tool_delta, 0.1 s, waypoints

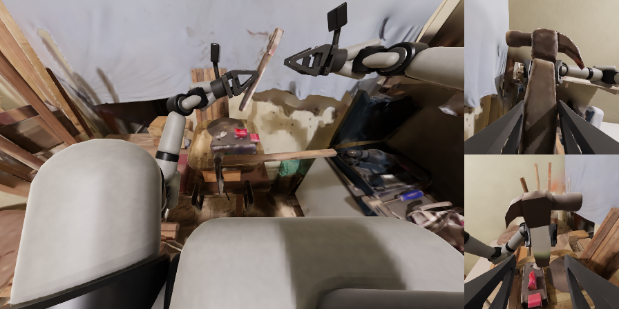R 171 75 457, -100 1 5, 5 17 98, 58. L 66 107 457, 94 -34 2, -4 -17 -98, 41. Base. Camera 585, 0 71 71, 100 0 0

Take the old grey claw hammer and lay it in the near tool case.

R500504512500499501501 L500500500501499501459 B500500500
